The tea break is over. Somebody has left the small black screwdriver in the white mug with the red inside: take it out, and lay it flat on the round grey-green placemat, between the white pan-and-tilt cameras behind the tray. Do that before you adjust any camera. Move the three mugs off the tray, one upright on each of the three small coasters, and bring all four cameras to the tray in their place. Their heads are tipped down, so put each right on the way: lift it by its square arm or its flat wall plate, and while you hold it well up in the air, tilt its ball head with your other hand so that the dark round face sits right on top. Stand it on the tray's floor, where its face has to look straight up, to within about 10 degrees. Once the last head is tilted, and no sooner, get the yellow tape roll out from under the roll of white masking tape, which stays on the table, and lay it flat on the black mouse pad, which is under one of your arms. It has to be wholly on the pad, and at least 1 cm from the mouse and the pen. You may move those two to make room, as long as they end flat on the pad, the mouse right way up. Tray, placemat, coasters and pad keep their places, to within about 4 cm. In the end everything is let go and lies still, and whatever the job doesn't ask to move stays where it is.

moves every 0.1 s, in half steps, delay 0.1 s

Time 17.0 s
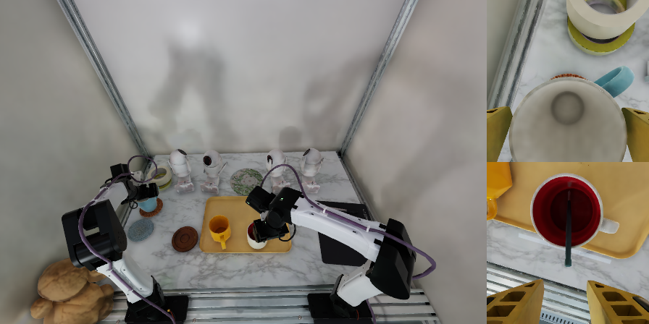C545 R513675329486599508596512526037 L381687387487586550596499526092

R495550509 L511472471
R497550506 L511456471
R495540509 L509446471
R495536509 L509444471
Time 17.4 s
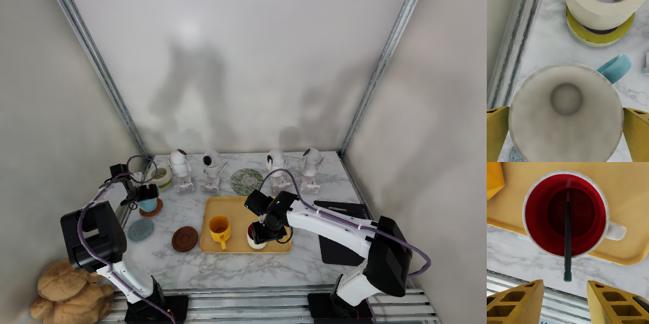C545 R512681329486599507596511525037 L382686384488587547596499526092

R498528504 L508452479
R500522502 L506456481
R502518502 L504460483
R502518500 L504456483
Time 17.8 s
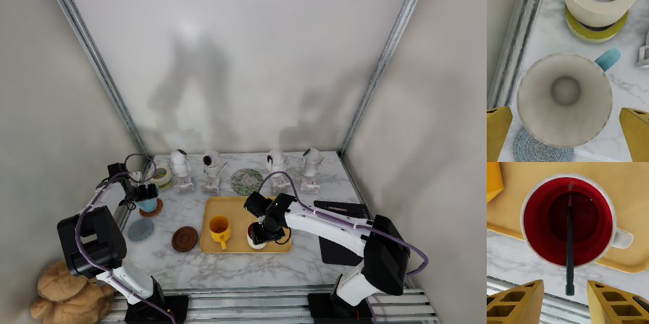C545 R511683330485599508596512525037 L383683382488588547597499526092

R504520498 L502450486
R504520498 L502448486
R506520497 L503448488
R506518497 L501452490
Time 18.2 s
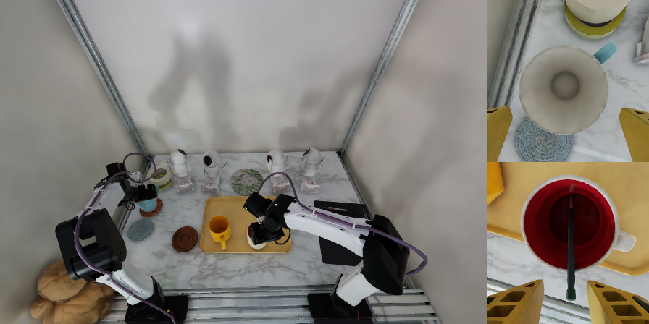C545 R511684330485598509596512525037 L384681380489588546597499526092

R506516497 L499458492
R506514497 L499464494
R508514497 L499466494
R506512497 L499466494
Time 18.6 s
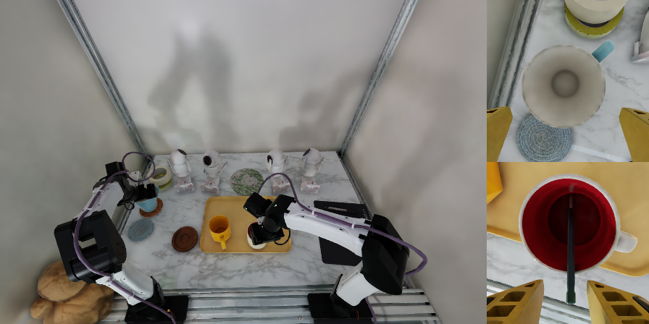C545 R511685330485599508596512524037 L384679379489588546597499526092

R504506500 L498468496
L498478498
L498494498
L498506498
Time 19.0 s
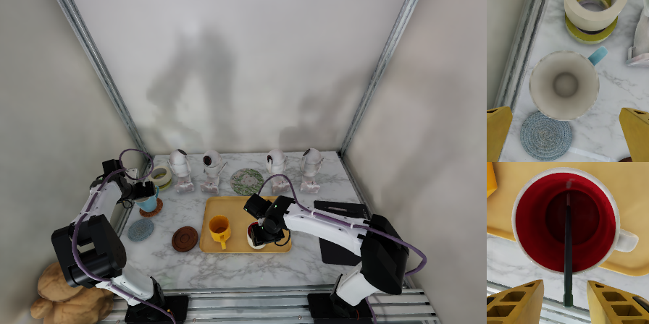C545 R511686330486599508596512524037 L384674379488586549597499526092

L498506498
L498506498
L498506498
L498506500
L498506500
L498506500
L498506500
L498506500
R500500500500500498464 L498504500
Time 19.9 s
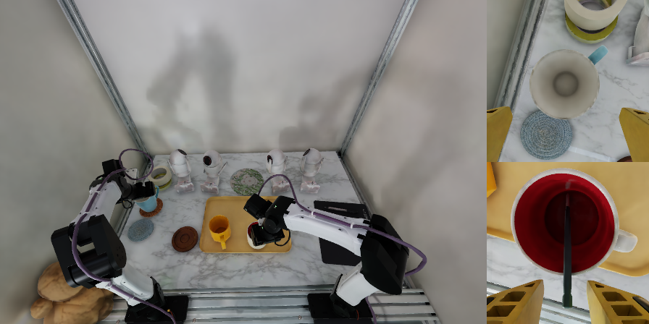C545 R512686330486599508597512523037 L384674379488587548597499526092

R500500500500500498464 L498504500
R500500500500500500486 L498506500
R500500500500500500494 L500504500
R500500500500500500494 L500504500
